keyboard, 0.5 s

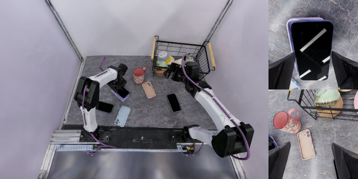R 222 623 472, -23 46 85, 92 38 4, 85. L -145 807 471, -25 94 22, 69 1 72, 72. Camera 854, -2 87 50, 100 3 0

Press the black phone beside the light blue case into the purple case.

L> x41
